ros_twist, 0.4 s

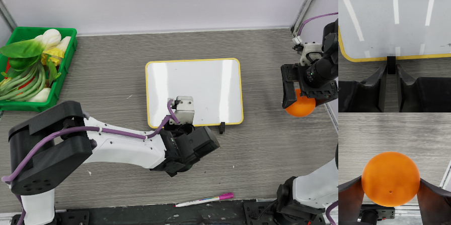R 277 -390 131, 29 0 -96, 0 -100 0, 77. L 249 -32 50, 88 0 -47, -4 -100 -8, 13. Camera -120 -3 723, 54 -2 -84, -5 -100 -1

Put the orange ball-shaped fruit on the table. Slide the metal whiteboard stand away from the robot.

right_twist: {linear: {x: 0.001, y: 0.000, z: 0.000}, angular: {x: 0.00, y: 0.00, z: 0.00}}
right_gripper: {position: 0.036}
left_twist: {linear: {x: 0.113, y: -0.092, z: 0.002}, angular: {x: 0.02, y: -0.02, z: -0.03}}
left_gripper: {position: 0.000}
